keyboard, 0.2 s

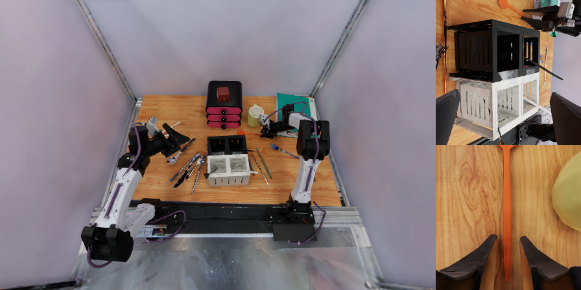R 230 922 630, -76 62 20, 10 -18 98, 20. L -168 708 441, 59 43 69, 58 -81 0, 84. Camera 943, -2 86 52, 100 2 0

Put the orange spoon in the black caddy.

R> x3
